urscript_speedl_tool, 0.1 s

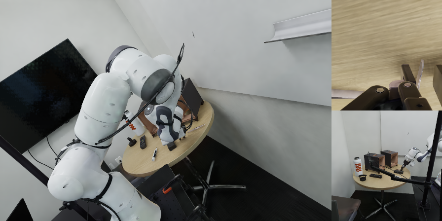R -244 560 973, 3 89 45, -100 0 7, 24. Camera 579, -22 34 92, 84 54 0

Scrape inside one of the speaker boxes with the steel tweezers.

speedl(in_tool([0.007, -0.009, -0.033, -0.01, -0.15, 0.00]), a=5)
rq_move(168)
